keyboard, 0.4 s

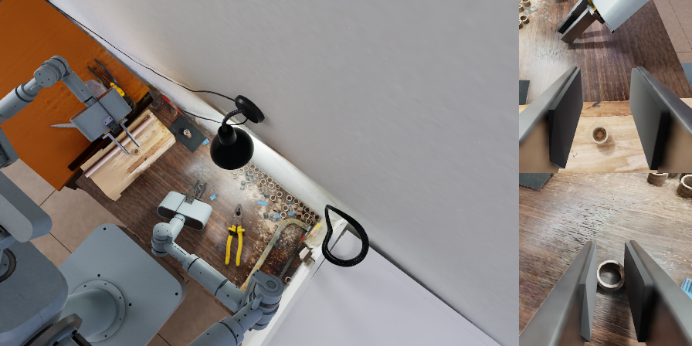R -184 1360 244, 27 65 71, 94 0 -35, 19. L -389 1203 342, 49 65 -58, -71 -8 -70, 33. Camera 1382, 2 98 21, 100 -2 0

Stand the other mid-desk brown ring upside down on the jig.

R> a5 r20 w1 x6
